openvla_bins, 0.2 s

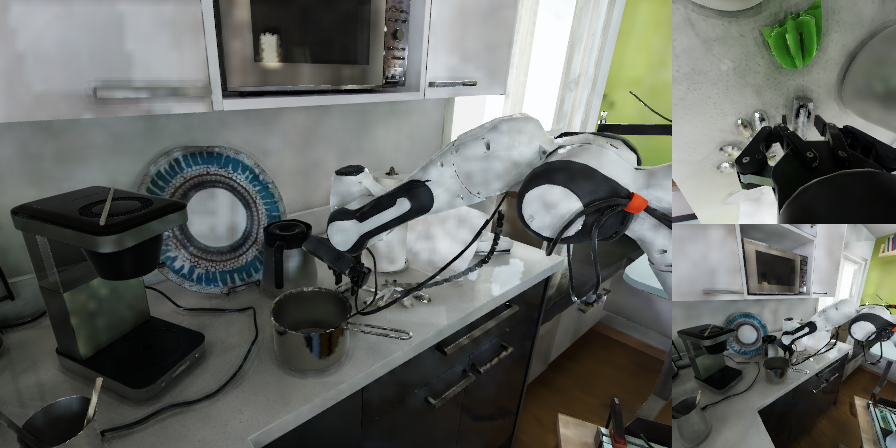R 28 168 1026, -1 83 55, -72 -39 57, 54. Camera 558, 0 -93 -36

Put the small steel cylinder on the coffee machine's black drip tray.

128 128 128 128 127 128 155
